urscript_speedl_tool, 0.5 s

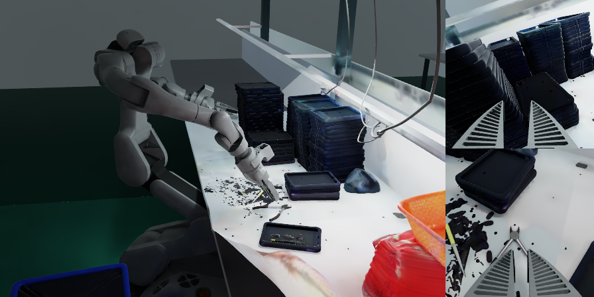R 193 769 1578, 50 82 26, 54 -6 -84, 22. L 59 618 2187, 92 36 13, 2 31 -95, 41. Camera 841, 0 34 94, 100 0 0

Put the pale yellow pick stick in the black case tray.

speedl(in_tool([0.041, -0.137, 0.011, 0.33, -0.10, -0.44]), a=5) # right
rq_move(207) # right
speedl(in_tool([0.000, 0.000, 0.000, 0.00, 0.00, 0.00]), a=5) # left
rq_move(166) # left
